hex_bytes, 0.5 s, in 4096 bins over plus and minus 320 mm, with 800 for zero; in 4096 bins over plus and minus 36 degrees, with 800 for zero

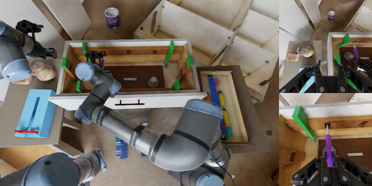R -217 775 450, -2 86 51, 100 1 3, 23. L -445 622 441, -1 94 34, 100 0 4, 51. Camera 1476, 2 93 37, 100 -2 0

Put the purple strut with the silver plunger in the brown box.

818801810800800800FED800800800800800800693
